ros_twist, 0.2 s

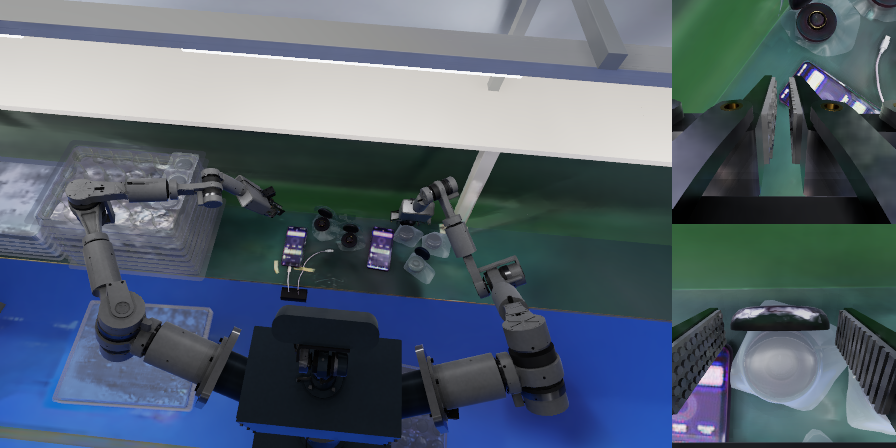R 585 -233 52, 32 -1 -95, -2 -100 1, 66. L 526 207 147, 29 -41 -87, -82 -57 0, 8. Camera -178 -18 1249, 52 3 -85, 9 -100 2

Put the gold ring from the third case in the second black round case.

right_twist: {linear: {x: 0.000, y: 0.000, z: 0.000}, angular: {x: 0.00, y: 0.00, z: 0.00}}
right_gripper: {position: 0.068}
left_twist: {linear: {x: -0.001, y: -0.004, z: 0.001}, angular: {x: 0.00, y: 0.00, z: 0.00}}
left_gripper: {position: 0.000}
